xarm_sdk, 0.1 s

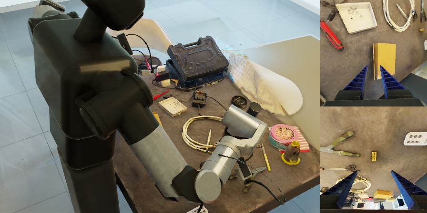R 338 -218 74, 0 21 -98, -100 0 0, 103. L 275 246 68, 21 -46 -86, -26 -88 40, 40. Camera -250 -803 1019, 40 66 -63, 86 -52 0
right.set_servo_cartesian([338.4, -217.7, 74.3, 179.9, 12.0, -90.1])
right.set_gripper_position(847)
left.set_servo_cartesian([275.1, 246.2, 67.9, 154.9, -17.5, -8.7])
left.set_gripper_position(328)

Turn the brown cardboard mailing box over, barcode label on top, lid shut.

right.set_gripper_position(848)
left.set_servo_cartesian([275.0, 246.0, 65.0, 155.0, -17.5, -8.7])
left.set_gripper_position(98)
